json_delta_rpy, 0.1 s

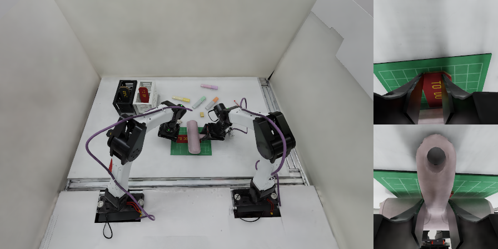R 312 -95 28, -1 37 -93, -100 -3 -1, 29. L 313 63 22, 1 17 -99, 98 -18 -2, 24. Camera -110 19 852, 52 -3 -85, -4 -100 0

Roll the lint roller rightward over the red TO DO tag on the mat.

{"right": {"position": {"x": -0.5, "y": -6.8, "z": -1.1}, "rotation": {"roll": -0.4, "pitch": 0.1, "yaw": -0.1}, "grip": 0.00}}
